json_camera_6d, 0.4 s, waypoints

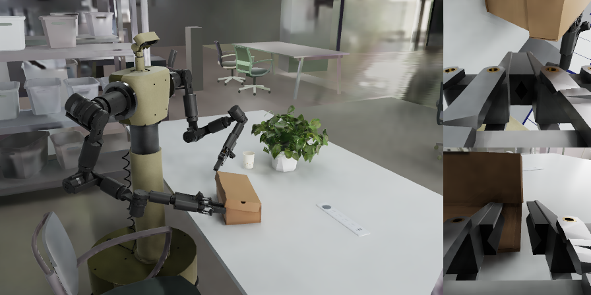R 0 255 1679, 96 20 19, 11 35 -93, 23. L -24 100 2001, -41 73 -55, 11 -56 -82, 0. Camera 895, 0 -94 -34
{"right": {"position": [0.000, 0.255, 1.679], "rotation": [0.250, -0.917, -0.311, 0.115, 0.347, -0.931], "gripper": 0.023}, "left": {"position": [-0.024, 0.100, 2.001], "rotation": [0.904, 0.400, -0.149, 0.112, -0.560, -0.821], "gripper": 0.000}}

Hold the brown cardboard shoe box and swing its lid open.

{"right": {"position": [0.004, 0.226, 1.671], "rotation": [0.257, -0.917, -0.304, 0.119, 0.342, -0.932], "gripper": 0.024}, "left": {"position": [-0.024, 0.100, 2.001], "rotation": [0.904, 0.402, -0.146, 0.115, -0.558, -0.822], "gripper": 0.000}}
